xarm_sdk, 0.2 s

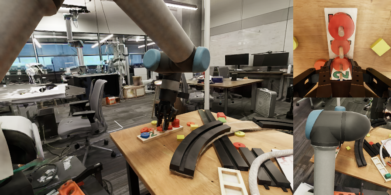R 576 237 40, -29 2 -96, -9 -100 0, 34. Camera 162 -228 302, 58 79 -22, 80 -60 -5
arm.set_servo_cartesian([576.4, 236.7, 39.6, 179.9, 16.6, -5.0])
arm.set_gripper_position(335)

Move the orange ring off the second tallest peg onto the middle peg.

arm.set_servo_cartesian([576.3, 236.6, 34.6, 179.8, 16.7, -5.1])
arm.set_gripper_position(166)
